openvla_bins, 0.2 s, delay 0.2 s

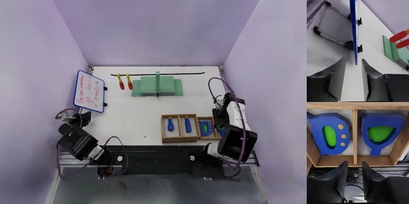R 404 150 911, 4 47 88, 100 -1 -4, 26. L -430 75 951, -4 -78 62, 75 -44 -50, 30. Camera 950, -1 -52 -86

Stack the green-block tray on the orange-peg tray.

128 130 132 128 128 129 75 128 128 128 128 128 128 87
